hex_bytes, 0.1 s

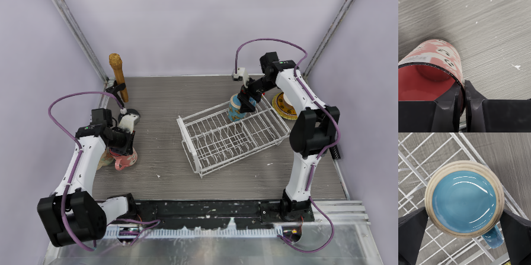R 177 705 550, -62 77 16, 29 3 96, 89. L -300 745 341, 21 91 36, 93 -6 -37, 6. Camera 856, -2 87 49, 100 2 0

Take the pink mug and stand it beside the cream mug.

8007FF8318008008000008037FF7F9800800800FFF
